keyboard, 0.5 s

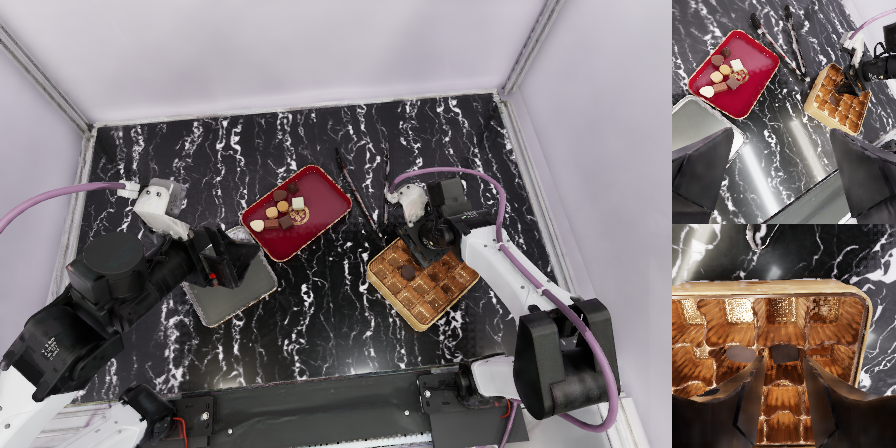R 176 846 322, -26 91 32, 76 -1 65, 37. L -172 584 238, 47 40 79, 87 -37 -33, 87. Camera 915, -1 91 42, 100 1 0

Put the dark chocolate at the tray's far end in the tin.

R> a34 r55 w24 i1 e2 j2 x6
